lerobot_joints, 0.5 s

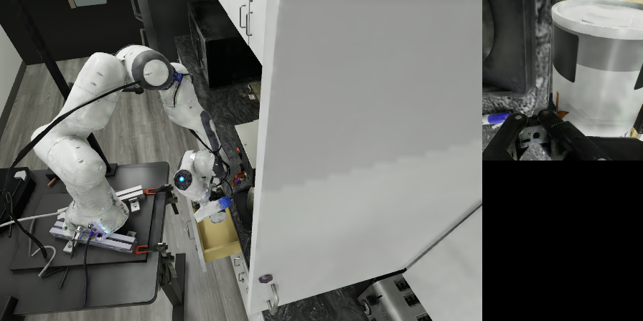R joints 47 48 -21 -137 140 146 146, 375 137 69, 25 29 -92, -91 -26 -33, 70. Camera 438 -577 1162, 5 66 -75, 100 -8 0
{"j1.pos": 46.9, "j2.pos": 48.1, "j3.pos": -20.6, "j4.pos": -136.7, "j5.pos": 139.7, "j6.pos": 146.4, "j7.pos": 146.0, "grip.pos": 79}

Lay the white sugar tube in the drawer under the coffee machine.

{"j1.pos": 40.7, "j2.pos": 50.4, "j3.pos": -15.3, "j4.pos": -133.1, "j5.pos": 136.8, "j6.pos": 151.0, "j7.pos": 149.8, "grip.pos": 34}
